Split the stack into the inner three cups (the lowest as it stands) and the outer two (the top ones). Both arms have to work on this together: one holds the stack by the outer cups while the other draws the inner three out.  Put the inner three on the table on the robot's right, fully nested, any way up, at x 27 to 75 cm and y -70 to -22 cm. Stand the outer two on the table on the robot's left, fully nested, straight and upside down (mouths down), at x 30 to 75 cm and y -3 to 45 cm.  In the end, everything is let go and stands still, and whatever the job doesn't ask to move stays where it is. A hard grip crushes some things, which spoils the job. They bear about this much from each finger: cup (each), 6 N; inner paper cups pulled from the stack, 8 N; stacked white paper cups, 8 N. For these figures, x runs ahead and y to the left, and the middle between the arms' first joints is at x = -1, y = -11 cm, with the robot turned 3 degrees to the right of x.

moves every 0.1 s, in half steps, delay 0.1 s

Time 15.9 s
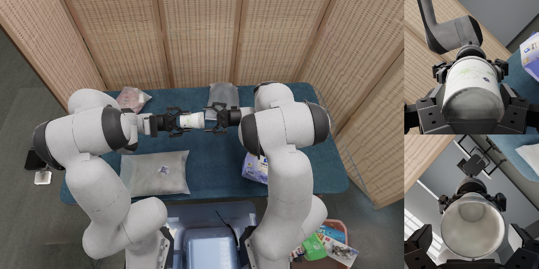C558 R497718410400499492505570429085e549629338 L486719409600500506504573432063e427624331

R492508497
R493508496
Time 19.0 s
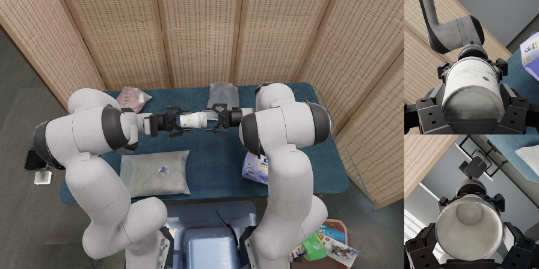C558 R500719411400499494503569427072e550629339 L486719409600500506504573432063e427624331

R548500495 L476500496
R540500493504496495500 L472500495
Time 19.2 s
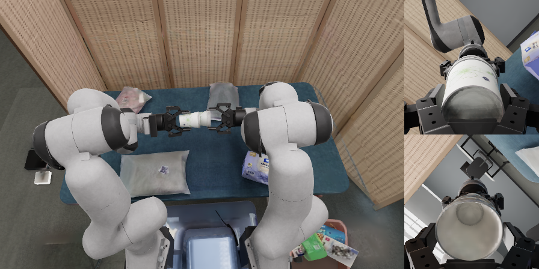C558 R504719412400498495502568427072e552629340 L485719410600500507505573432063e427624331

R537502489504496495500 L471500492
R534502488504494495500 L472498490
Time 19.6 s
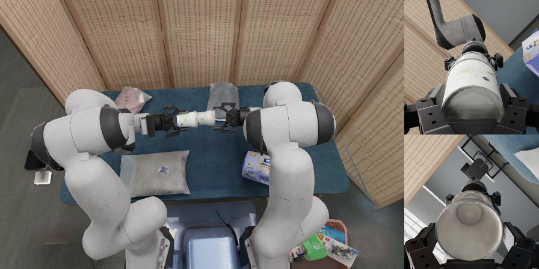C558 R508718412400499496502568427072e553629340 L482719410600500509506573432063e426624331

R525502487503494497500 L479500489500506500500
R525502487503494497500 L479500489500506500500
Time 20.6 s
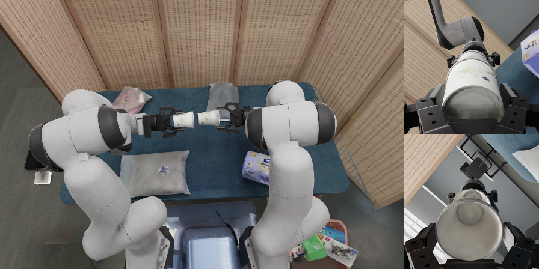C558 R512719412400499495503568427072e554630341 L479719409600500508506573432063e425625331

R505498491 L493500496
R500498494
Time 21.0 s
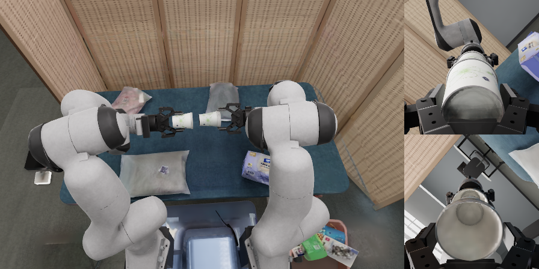C558 R514719411400500493505568427072e554630341 L478719408600500507505573432063e425625331

R495498496
R497498497
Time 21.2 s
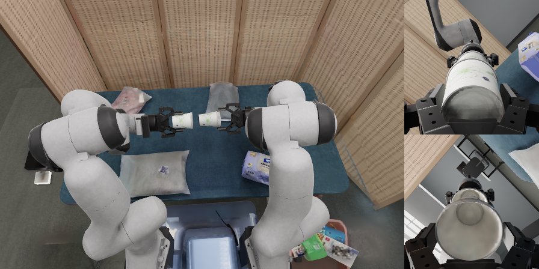C558 R513719411400500493505569428072e554630341 L478719408600500507505573432063e425625331

hold
hold
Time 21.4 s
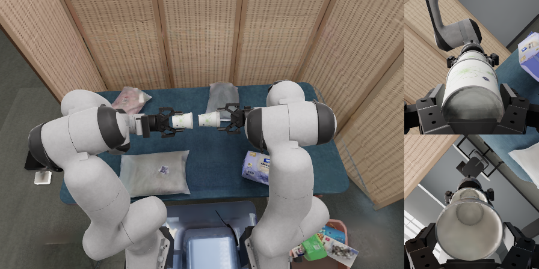C558 R513719411400500493505569428072e554630341 L478719408600500507505573432063e425625331

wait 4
R508502501501502490500 L496506507499500510500
R518504502502502482500 L489512515499500521500
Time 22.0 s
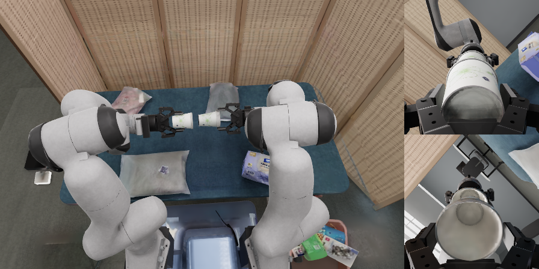C558 R513719411400500493506569428072e554630341 L478719408600500506505573432063e425625331

R534510507503502465500 L478522528499500535500
R543510510502502456500 L470528539499500548500
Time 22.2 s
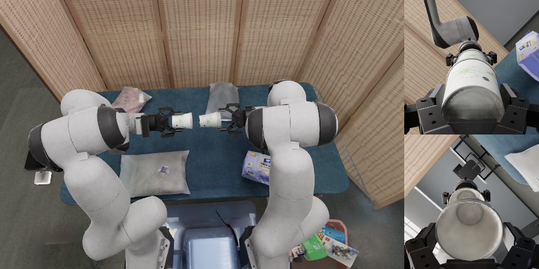C558 R515720411400506492510570429072e555629340 L477720409600503506502572431063e425625331

R548508514500504449500 L467528542498500556500
R547506516498504449500 L467526542499498559500
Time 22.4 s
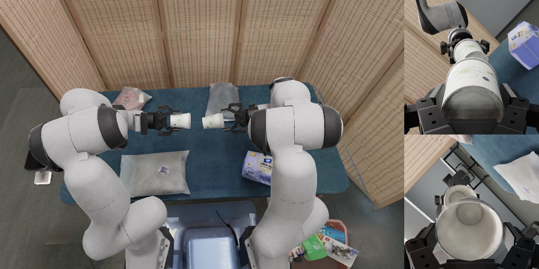C558 R519722412402518492518570431072e556626336 L474723412599514505494571430063e425625331

R545510515499504447500 L468524540499498561500
R544514515499506447500 L466526537500498561500
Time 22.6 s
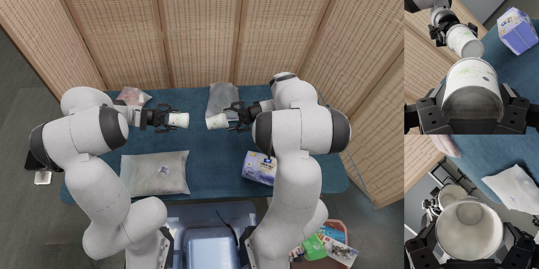C558 R522723412404528492525568431072e557624333 L472726415597524504486570430063e426624330

R542522514499506447500 L465530535500498561500
R540528513498506449500 L466532533501498559500
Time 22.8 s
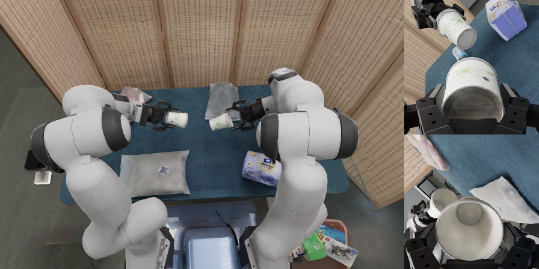C558 R527724414411544493537564432072e559621328 L469729419591541504473565429063e428623329

R537534510498506449500 L469538530500496557500
R535538510498506449500 L470540528500496557500
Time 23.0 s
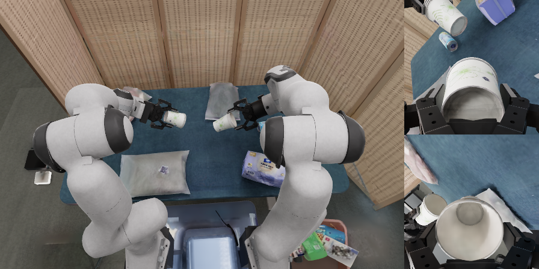C558 R530726414416554493544560433072e560620325 L467732421586551503466562429063e430622328

R528542510500508449500 L473544525500496557500
R525544508500508449500 L476546521502498558500
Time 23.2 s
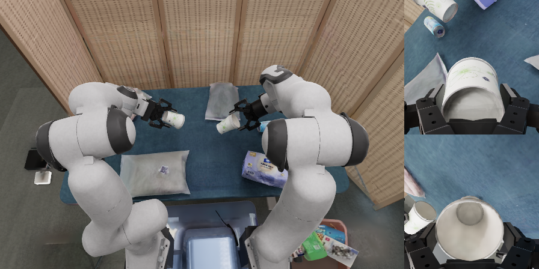C558 R534730415426567493554552434072e561619322 L464737424576565502456554428063e432622329

R519548506501508448500 L481548519502498558500
R513550504501508448500 L484550516502498556500
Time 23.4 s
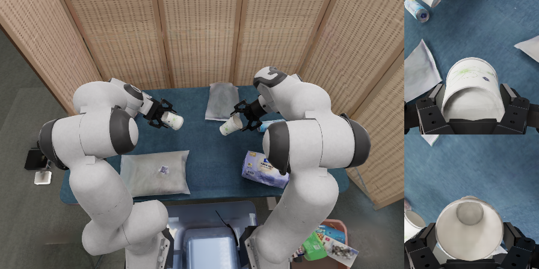C558 R536733415434575494559547434072e561618321 L462740425568573502450548428063e433622329

R506550506503508448500 L488556511500496555500
R501552504503508448500 L490564505500496555500
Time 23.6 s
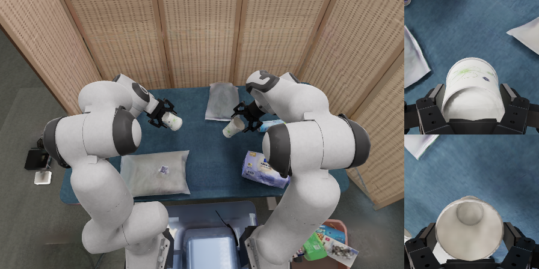C558 R539738416448585495566536434072e560618320 L461744427554584501442538428063e435622330

R497552503503508448500 L491570501500498555500
R495554503505508449500 L494570500501498553500
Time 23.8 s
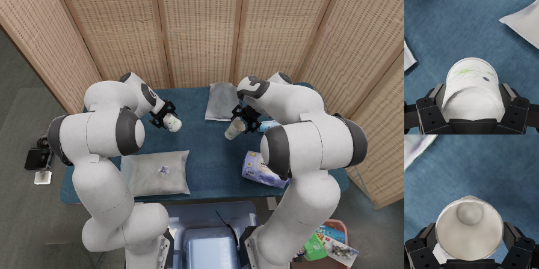C558 R539742416461592496571527435072e559618319 L460749427541591500437528428063e437623331

R496556505505508449500 L496570501503498554500
R497560508504508451500 L496564501504498552500
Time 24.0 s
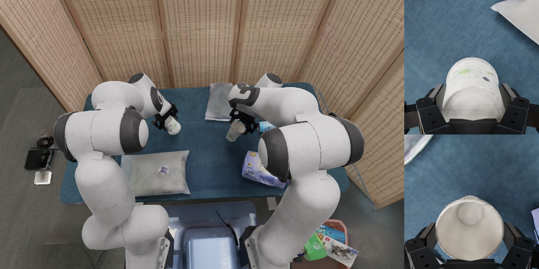C558 R539745415473596497574519435072e557618319 L459754427527596499433518428063e439624333

R499550510502510463500 L498546499505498535500
R500548513502510469500 L500538500504498525500
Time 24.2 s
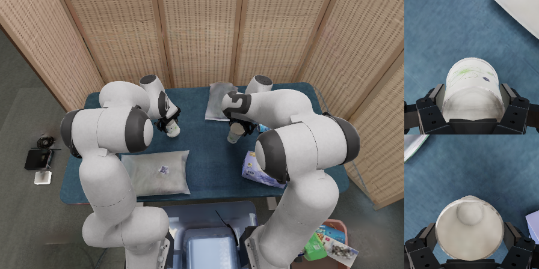C558 R539747415482598498575512436072e556618319 L459758427517599498432510428063e441625335

R504544514502510475500 L497530503506498519500
R506542515503510478500 L492528506504498518500
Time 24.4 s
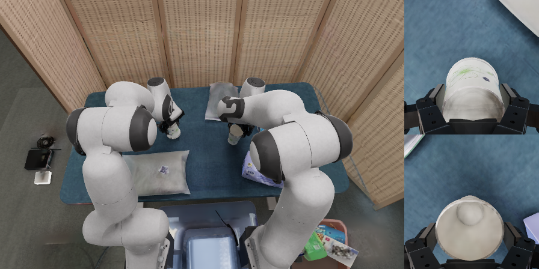C558 R539750415489599498576507435072e553619320 L460762427509600498431505428063e443627337

R504536514504508480500 L496524507506498515500
R499534515503508486500 L502520507505498510500
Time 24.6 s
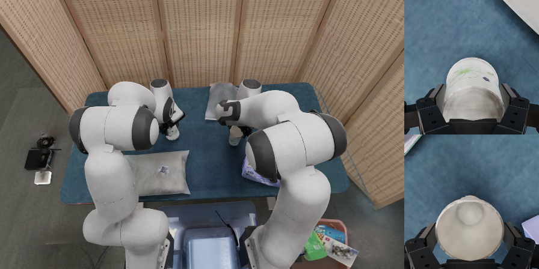C558 R539753415494600498576503435072e551620321 L458764426504600497431501428063e444627338

R498532512503508491500 L505518510507498504500
R498532512502510494500 L504516512508500503500
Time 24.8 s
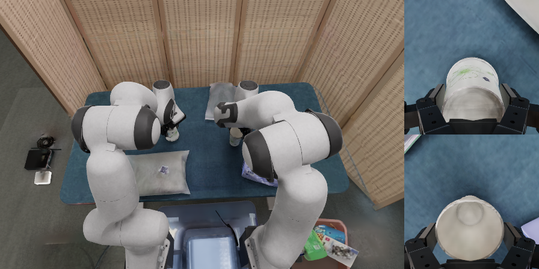C558 R540755415498600499576501436072e549620322 L458766426501600497431498427063e445628339

R498532512502510494500 L504516512506500500500
R496532511501510496500 L504514512506498500500
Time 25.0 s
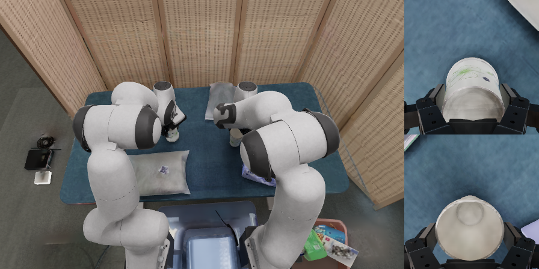C558 R540756415499600499577500436072e548621323 L458768426500600497431498428063e445629340

R494526513503510499500 L504508512506498500500
R494522513503510499500 L504502512506498500500
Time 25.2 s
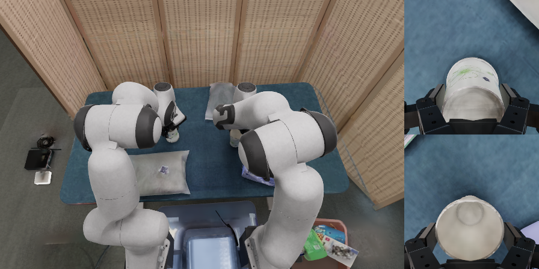C558 R540757415500600499577499436072e547621323 L458769426500600497431498428063e445629341

R494518513502512501500 L504498512506498500500
R494516513502512501500 L504498512506500500500
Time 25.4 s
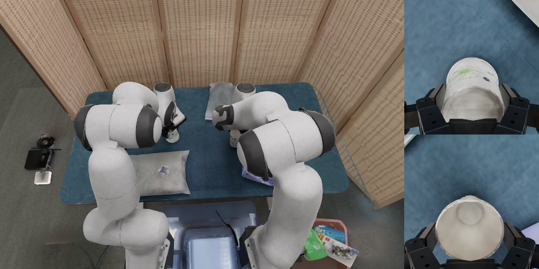C558 R540758415501600499577499436072e546622324 L458770426500600497431498427063e445630341

R496514513502512501500 L504498512506500500500
R496514513502512501500 L504498512506500500500
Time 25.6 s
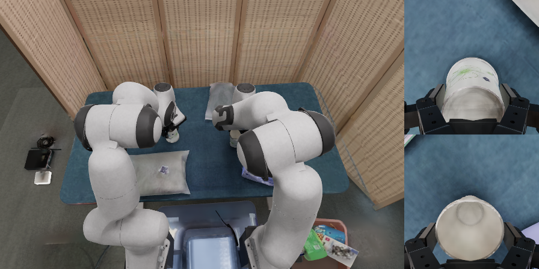C558 R540758415501600499577499436072e546622324 L458770426500600497431498427063e445630341

R496514511502510501500 L505498510
R497510509500506500500 L504498506
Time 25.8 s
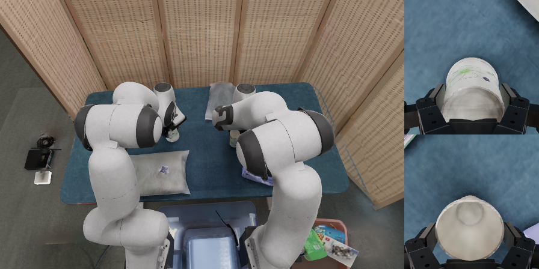C558 R540759415500600499576499435072e546622324 L458770427500600498431499427063e445630341

R497504509
R497500508
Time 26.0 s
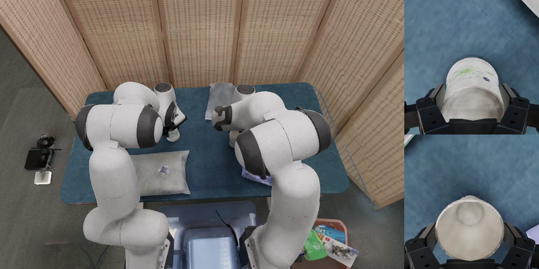C558 R540760416500600500574500433073e545623325 L459770427500600500431500428063e446630341

R499500504
hold
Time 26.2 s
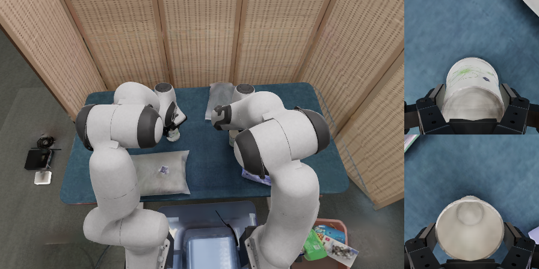C558 R539760417500600500574500433073e545623326 L459770428500600500431500428063e446630341

hold
hold
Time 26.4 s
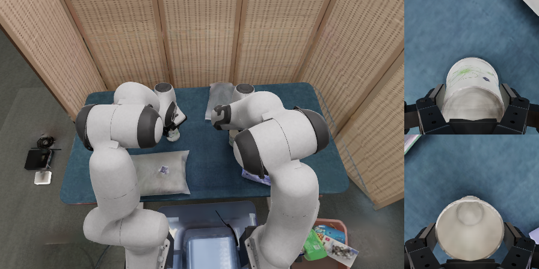C558 R539760417500600500574500433073e544623326 L459770428500600500431500427063e446630341

hold
hold
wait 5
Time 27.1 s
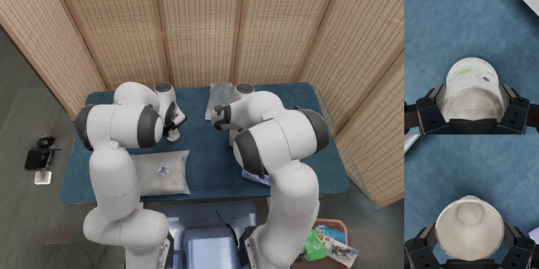C558 R539760417500600500574499433073e544623326 L459770428500600500431500427063e446630341

hold
R503500499500500500513 L501500498500498500523
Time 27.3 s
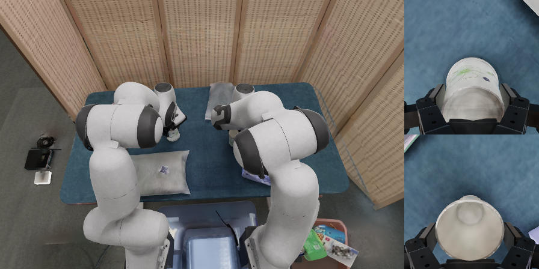C558 R539760417500600500574499433073e544623326 L459770428500600500431500427063e446630341

R503500499500500500513 L501500498500498500523
R503500499500500500511 L501500498500500500521
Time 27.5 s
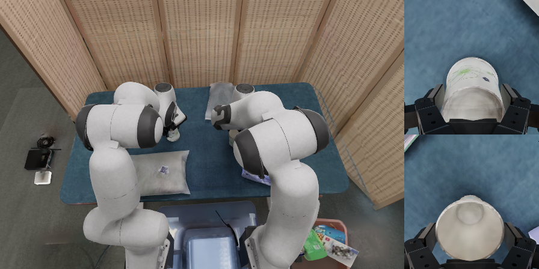C558 R539760416500600499574499433079e544623326 L459770428500600500431500427071e446630341

L501500498500500500508
hold
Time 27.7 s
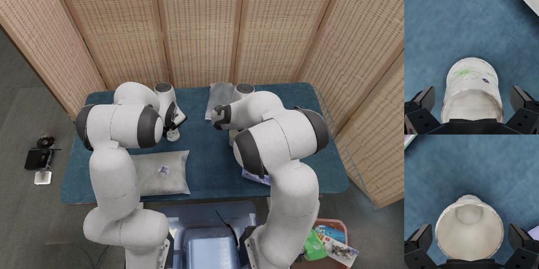C558 R539760416500600499574499433085e544623326 L459770428500600500432500427085e446630341

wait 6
R499482502 L501480498
R499468502 L501458498
R499440502 L501420498
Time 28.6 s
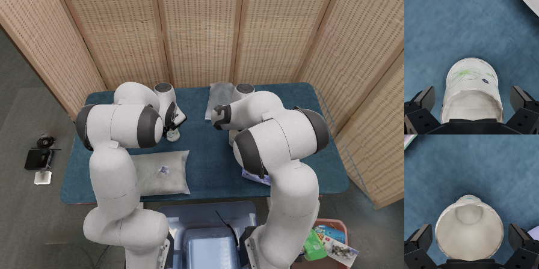C558 R539760416500600499574499432085e544623326 L459770428500600500432500427085e446630341

R499414497 L499386497
R496404492 L500370494
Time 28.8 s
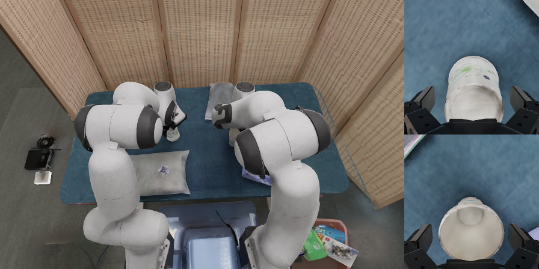C558 R540758418501600500574499433085e546622325 L459767428500600501432500427085e446628339

R494402487 L501368492
R494430485 L501404490
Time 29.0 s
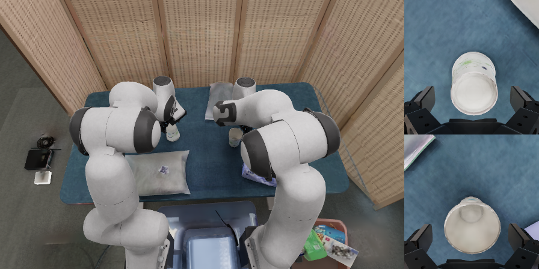C558 R540751418501600500574499433085e549620322 L458758429500600501432500427085e445625335

R497458484 L501442490
R499480485 L501474490
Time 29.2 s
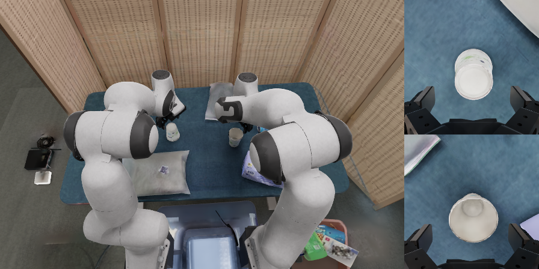C558 R539746418499600500574501433085e553619319 L458751429499600502432501427085e445623330

R503494486 L501492490
R503496486 L503496492
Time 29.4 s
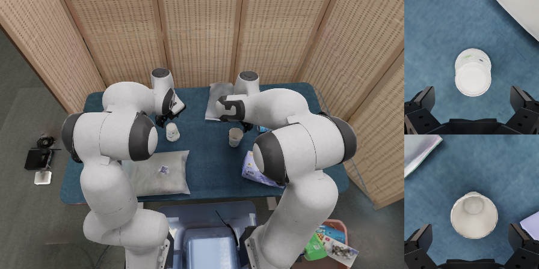C558 R539745418499600500574501433085e554618319 L458749428499600501432500427085e445622329

R500496487 L503494497
R499496491 L500494500
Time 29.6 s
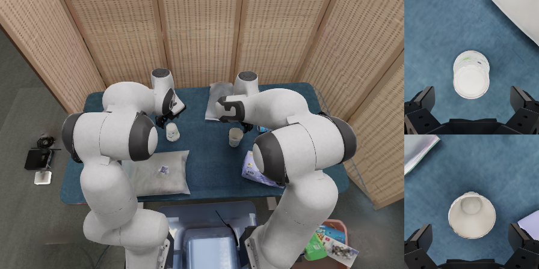C558 R539745418500600500574500433085e554618318 L458749427499600500432500427085e445622329

R500494494 L499494502
R501494496 L497492501
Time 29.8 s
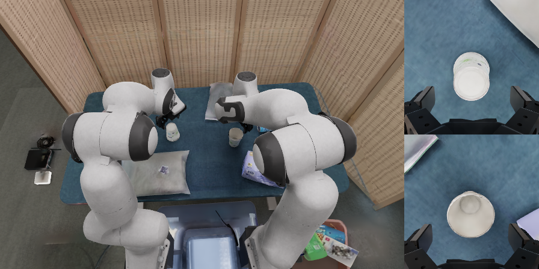C558 R539745417501600499574499433085e554618318 L459749427500600500432500427085e445622329

R501496496 L497494501
L497494501
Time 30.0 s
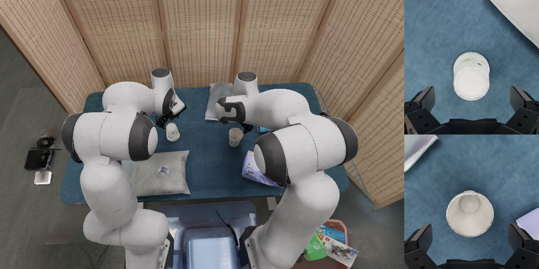C558 R539744417501600499574499433085e555618318 L459749427500600500432500427085e445622329

hold
hold
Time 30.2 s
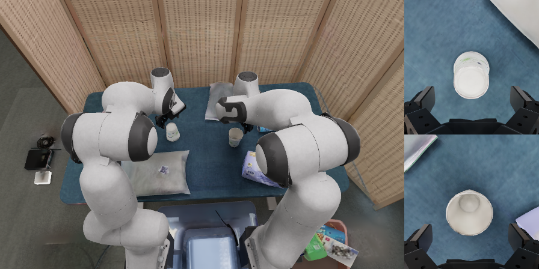C558 R539744416500600499574499433085e556618317 L459749427500600500432500427085e445622329

hold
hold
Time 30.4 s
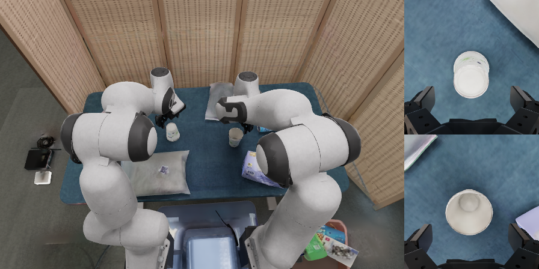C558 R539744416500600499574499433085e556618317 L458748427500600500432500427085e445622328

hold
hold
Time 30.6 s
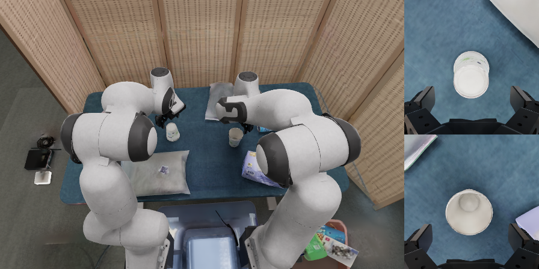C558 R539744416500600499574499433085e556618317 L459748427500600500432500427085e445622328

hold
hold
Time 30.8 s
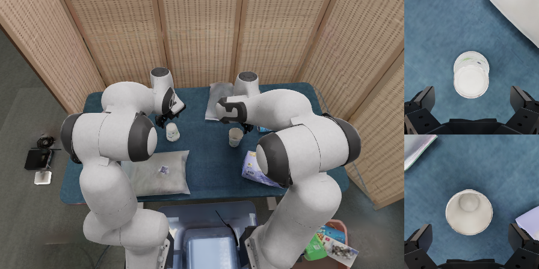C558 R539744416500600499574499433085e556618317 L459748427500600500432500427085e445622328

hold
hold
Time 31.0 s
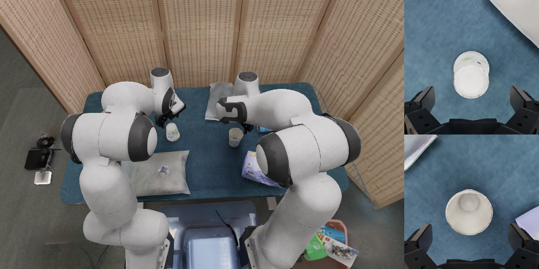C558 R539744416500600499574499433085e556618317 L459748427500600500432500427085e445622328

hold
hold
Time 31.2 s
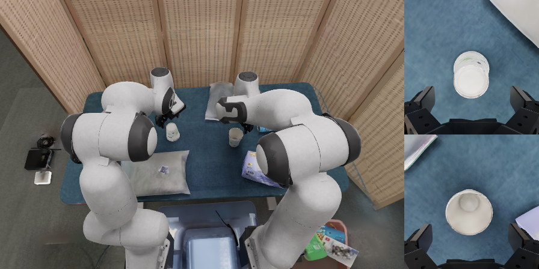C558 R539744416500600499574499433085e556618317 L459748427500600500432500427085e445622328

hold
hold
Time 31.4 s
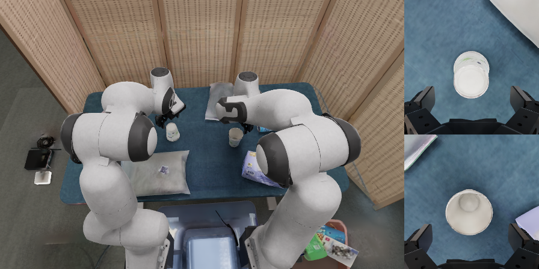C558 R539744416500600499574499433085e556618317 L459748427500600500432500427085e445622328

hold
hold
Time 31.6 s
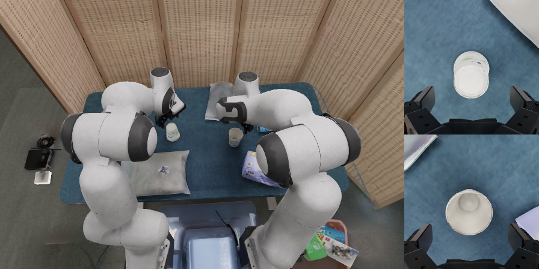C558 R539744416500600499574499433085e556618317 L459748427500600500432500427085e445622328

done
